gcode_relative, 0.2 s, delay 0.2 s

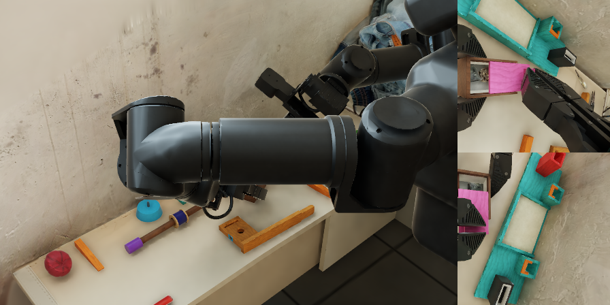R 439 24 62, 46 20 -86, 39 -92 -1, 8. L 416 88 19, 27 -65 -71, -92 -39 0, 48. Camera -318 775 904, 60 -51 -61, -65 -76 0

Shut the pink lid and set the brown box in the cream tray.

T1 G91 G1 X-1.7 Y3.7 Z0.1 A0.0 B0.0 C0.0 S0.0
T2 G91 G1 X0.0 Y0.0 Z0.0 A0.0 B0.0 C0.0 S27.7
